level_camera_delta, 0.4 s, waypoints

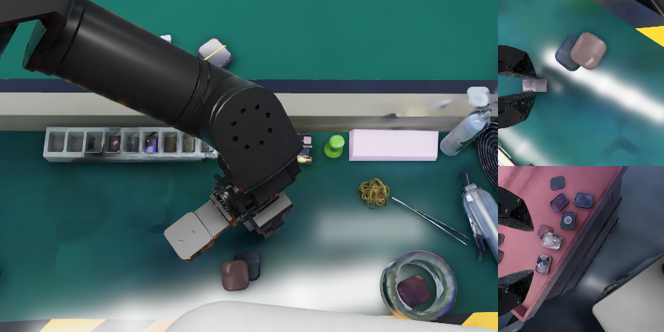R 444 990 -196, 17 98 -7, -53 15 83, 52. L 14 840 176, 0 100 0, -59 0 80, 17. Camera 864, 0 95 30, 100 0 0

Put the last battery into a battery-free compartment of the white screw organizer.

R450422587503483508501 L502468501500500499492
